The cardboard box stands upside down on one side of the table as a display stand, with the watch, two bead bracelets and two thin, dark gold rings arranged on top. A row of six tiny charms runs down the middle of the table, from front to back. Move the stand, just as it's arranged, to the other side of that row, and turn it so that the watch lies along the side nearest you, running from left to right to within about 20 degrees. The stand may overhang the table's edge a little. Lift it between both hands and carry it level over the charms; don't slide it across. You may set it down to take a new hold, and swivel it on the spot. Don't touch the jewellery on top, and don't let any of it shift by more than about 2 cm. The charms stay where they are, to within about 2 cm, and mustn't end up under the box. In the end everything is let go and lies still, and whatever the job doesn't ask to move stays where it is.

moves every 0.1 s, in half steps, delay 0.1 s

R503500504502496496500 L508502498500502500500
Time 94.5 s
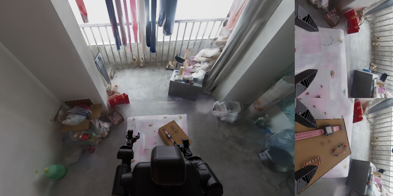C549 R572792356487558580599499516095e587745225 L454795379507559581600499491095e448756247

R507498508501490494500 L515502497500506500500
R512498516502482488487e576492523 L533506490497512501487e462494499
R522496523503476481487e595486534 L543508487496516503487e450490500
R526498528505470478478 L553510483497520505478
R525496530506468476484 L561510483498522504484
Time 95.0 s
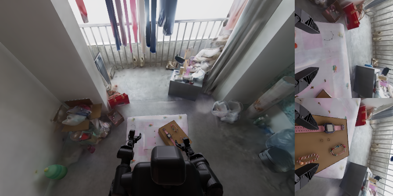C549 R574791360481558579595489531084e600743229 L461796377514560579599500483084e442755247

R530500532506470476480 L566510484497522501480
R527500533506468476486 L564510483496522503486
R530504532505468475480 L566510484496522503480e468494517
R528504531504468477486 L566508484498522504486e469494519
R528506531505468478480 L563510484498522504480
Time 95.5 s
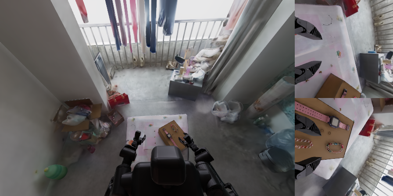C549 R581791368471559575577468555056e618737240 L477799373527562573593501464056e437754249

R530508532506470476486 L569510483496522503486
R531512531505470475480 L566512484496522503480
R528510531504468477486 L567510482496522503486
R530512532505468478480 L564512483498522504480
R530514532506468476486 L566510484498522504486
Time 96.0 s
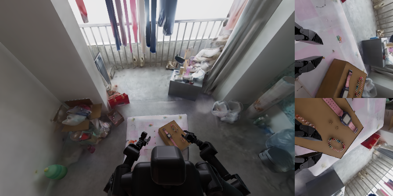C549 R588793375463562569550451571029e629730253 L494801368540565565585501447030e435753254

R531518531505470475482 L566512484496522503481
R530516532505470475487 L566510484496522503487
R528516531505470478483 L561510483498522504483
R528516531505468478489 L561510483498522504489
R529520530505468475500 L559512484496520503495
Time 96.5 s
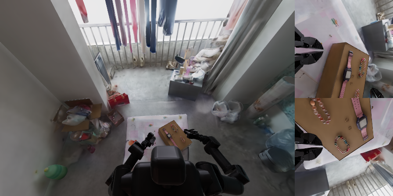C549 R594797383457567561516440578002e633726267 L511804364550567555573501432002e435754262

R528518531505470475500 L558510486496520503500
R526518528505472478500 L558508486497520501500
R521516525503474481500 L550508488499520502500
R514514519502482488500 L534506491499514502500
R511510517504486489500 L528504495499510502500
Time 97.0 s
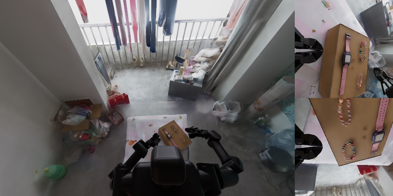C549 R600801389456573552484437576000e631725280 L524806360557569544560501420000e437753270

R509512512504486489500 L528504495499510502500
R508510511501486489500 L525504496499510502500
R506508510502490492500 L518502496499508502500
R504504509501492494500 L515502497500506500500
R503506506501490494500 L515502497500506500500
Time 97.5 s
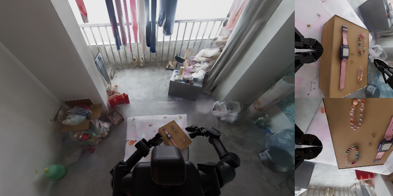C549 R602804392458576549469437572000e629724288 L530807359560570539554501416000e439753274

R504506509501490494500 L516502495497506501500
R504508509501490494500 L515500497499508502500
R503504506502494496500 L513500498
R501500503 L504502500
hold
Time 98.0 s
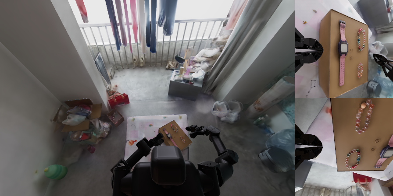C549 R603805393458578547462438568000e627724292 L533807358561571535550500413000e440753277

hold
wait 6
R495516497 L505514503
R487530495 L511528506
R478536490 L514536508
R475534487 L515534510
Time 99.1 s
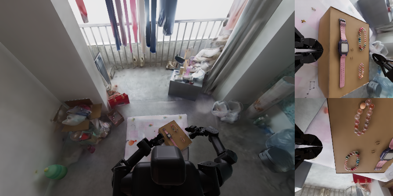C549 R602809392458578547461438568000e626725292 L535811359561571535549500413000e441753277

R477528488 L515528510
R477522488 L515522510
R481510492 L513512509
R481504492 L511504508e503494520
R485500494 L510498508e498494520
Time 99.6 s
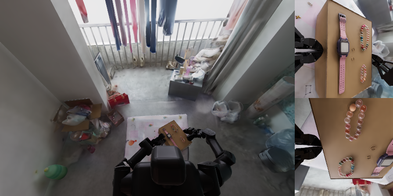C549 R597814390458578547461438568000e625727290 L539816361561571535550500413000e446753280

R489498496 L507496508
R483498493 L510496508
R479498493 L512494507
R477496492 L514488503
R475492491 L514482503
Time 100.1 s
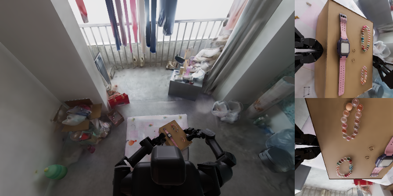C549 R597814390460578548462438569000e626728288 L539817362560572535550500413000e446752283

R475484491 L514470503e492494514
R477478492 L516458504e489492517
R478468495 L515448506503502495500
R476464494 L516446504503502495500
R475464495 L516444504503502495500
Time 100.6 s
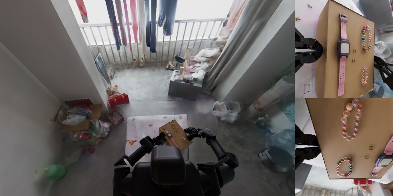C549 R597809389460578548462439569000e628726286 L539812362559573534550500414000e444751285

R476466494 L515446506503502495500
R476472494 L515454506503502495500
R476478494500494504500 L515460506503502495500
R474488493498494504500 L514470503503502495500
R474494493 L514476503503502495500
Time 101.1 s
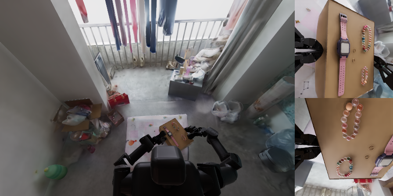C549 R598803389460579547461439569000e631724284 L540805362559573534550500413000e444751286

R473494495500496504500 L512482502
R475494495502496505500 L515482501503502495500
R474498493500496504500 L515480501503502495500
R476498494500496504500 L515480501503500495500
R476498494500494504500 L515482501503500495500
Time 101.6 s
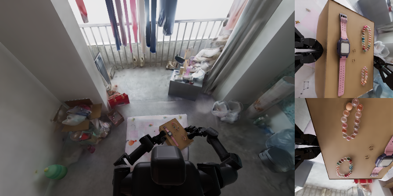C549 R597802389461579547462439569000e631724284 L539805362559573534550500413000e444751286

R474498493500494504500 L515484501e496496507
R475498495500494504500 L516484500e495496509
R473498495500496504500 L514482503505502496500
R473498495500496504500 L514484503
R474498493500494504500 L514484503
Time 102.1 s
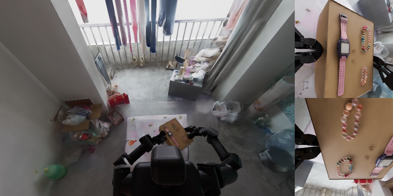C549 R597802389461579547462439569000e631724284 L540805362559572535551500414000e443750287

R474498493500494504500 L514484503
R474498493500494504500 L514484503
R473498495500494504500 L514484503
R473498495500494504500 L515484501
R474498493500494504500 L513484500
R474498493500496504500 L512484502
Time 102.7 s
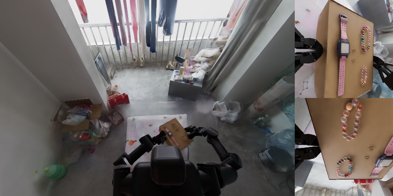C549 R598802389461579547461439569000e631724284 L540805362560572535550500414000e443750287

R474498493500496504500 L512484502
R474498493500494504500 L515484501
R474498493500494504500 L515484501
R474498493500494504500 L515484501
R474498493500494504500 L515484501
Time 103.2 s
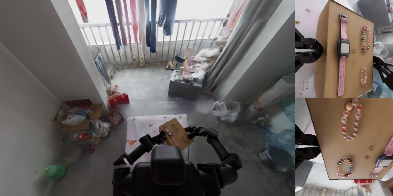C549 R597802389461579547462439569000e631724284 L539805362560572535550500414000e442750286

R474498493500494504500 L515484501
R470498493500494504500 L512482500
R465498492500492504500 L506482497
R453498490500490504500 L497482489502498496500
R442498489500488504500 L489484483500494496500
R430498487500486504500 L481484476500492496500
R422498485500484504500 L474484472503490495500
R411498483500482504500 L467484468503490495500
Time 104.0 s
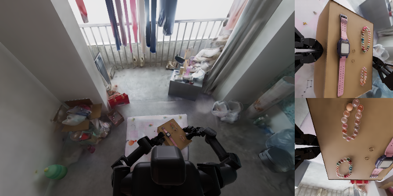C549 R591802388458579545458439567000e630725285 L534804359557572538555501416000e439751281

R405498482500482504500 L464486462500488496500
R400496482500480504500 L461486463502486496500
R400496479500478504500 L460486460503486495500
R423494483499484506500 L478486474501492494500
R424496481499484506500 L477486476501492494500
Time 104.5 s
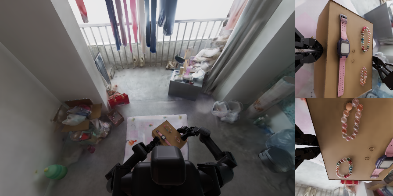C549 R574802386454579540450439562000e627728287 L522804350552573545564501423000e431752266

R412496477500482504500 L466482475503488495500
R420496479500484504500 L474488477502492496500
R422496480500484504500 L477484476503492495500
R410498476500480504500 L466480475505488496500
R419496476499482506500 L473486478502490496500
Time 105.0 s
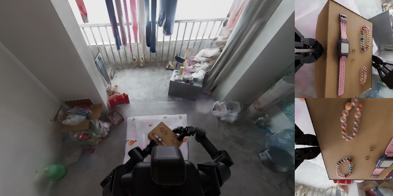C549 R561802384450579536445439557000e623730289 L512804343549572549571501429000e426750255

R422496476499484506500 L476486478503490495500
R412496473498482504500 L467482477505486496500
R419496474498482504500 L471488477502490496500
R420494475500482504500 L475482479503490495500
R413498471498480504500 L466482479505488496500
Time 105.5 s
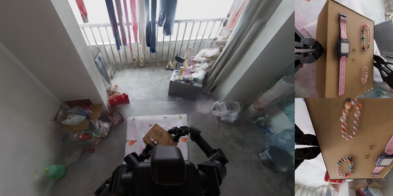C549 R547802382447579531440439551000e618733293 L503804335544573553577500437000e422745243

R422498471497484505500 L473486483504490497500
R422496471499484506500 L473484483504490497500
R414500469498480504500 L466480479505488496500
R421498470498482504500 L471484482503490495500
R423498469498482504500 L472484485505488496500
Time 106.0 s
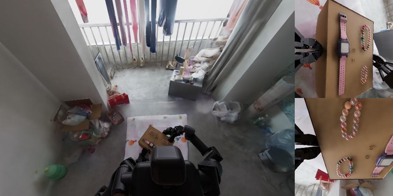C549 R532802379443579525435439545000e612736297 L493805328538573557583500444000e418739232

R416500466498480504500 L464482483505486498500
R422496467498482504500 L470486484504490497500
R424498468498482504500 L471484486504490497500
R416498466498482504500 L463482484505488496500
R424496468498484504500 L471484486504490497500
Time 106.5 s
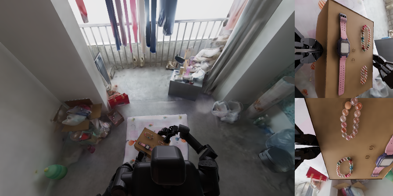C549 R518802376441579519431439539000e604737301 L484805322532572561588500453000e415731222

R425498466498482504500 L468484487504490497500
R419500465499480502500 L464480487506486497500
R425498466498482504500 L467484489505488498500
R426498464496482503500 L470486488505490498500
R420498463496482503500 L463484489505488498500
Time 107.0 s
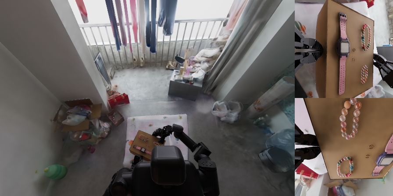C549 R504802373440579513428439532000e595738306 L475804315527572564592500462000e414723214

R427496462498482504500 L467486489503490499500
R432500463499482502500 L468486492504488497500
R423502462499482502500 L464486491505486498500
R432498465498484504500 L472490494504490500500
R440504465498484504500 L473492495505492498500
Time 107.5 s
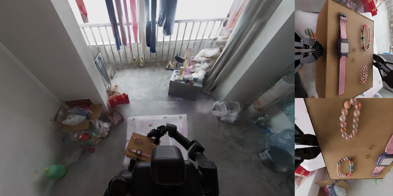C549 R489802369439579508425439525000e585738311 L466805309520573565596500471000e414715208

R433510464499484502500 L468492496507488499500
R424510460496482503500e449482527 L465502490504488500500
R432514463496482503500e451478528 L469504494505490498500
R448520467499484502500 L474504502505492498500
R455522466497486501500 L478508502504492500500
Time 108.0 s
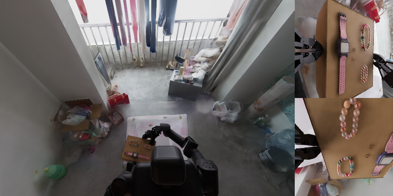C549 R476806366438578502423438518000e575734316 L459808304515573567598500479000e416711203

R466520470497490501500 L486504508507496499500
R471516473499492502500 L493504512507498499500
R481516476497492501500 L499504515
R485514478497494501500e487488511 L501502519
R488510480499494502500e494488511 L503498520505500498500
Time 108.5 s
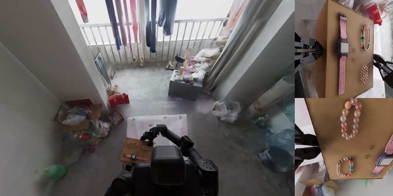C549 R471811364438578500423439516000e568733317 L456814302512573567598500482000e418712203

R493514480499494502500 L502496522505500498500
R492510482 L502494522507500499500
R488506480497494501500 L503496520507500499500
R487502482497494501500 L503496515505500498500
R485500485498494504500 L500494512
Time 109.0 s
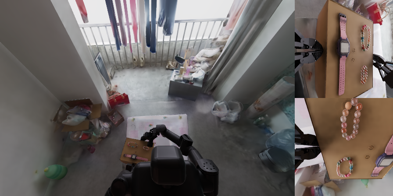C549 R472814364438579500422439516000e567731319 L456816302512573568598500482000e419714203

R489500487499494502500 L499496506
R491500491 L499498502
R493498496e486482513 L497498496
R495496502e483480514 L496496491
R498498504 L497496494
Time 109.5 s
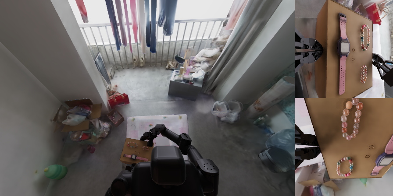C549 R471814364437578498423438515000e564729320 L455816302513571569598500482000e420714203

L497500496
hold
R499496502
R499496502
hold
R500490504 L497492489
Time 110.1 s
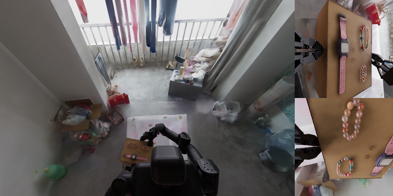C549 R471814365438578498422438514000e564728321 L455816302513571569598500482000e419713202

R501480510 L495484479
R501462514499500502530 L496472477500500500530
R505452516499500502530 L497464480500500500530
R503442515500500500540 L498454483500500500540
R501438514500500500540 L497450485500500500540
